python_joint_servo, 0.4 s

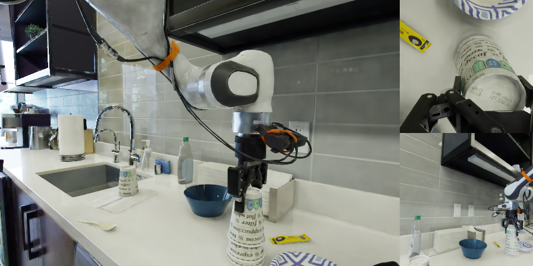R joints -6 8 -11 -117 2 124 -107, 544 -164 127, -2 0 -100, -100 1 2, 65. Camera 83 -418 341, 75 66 -9, 66 -75 1
arm.servo_j([-0.105, 0.137, -0.194, -2.049, 0.037, 2.169, -1.862])
arm.gripper.move(0.065)

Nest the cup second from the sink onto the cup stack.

arm.servo_j([-0.106, 0.140, -0.191, -2.099, 0.043, 2.243, -1.873])
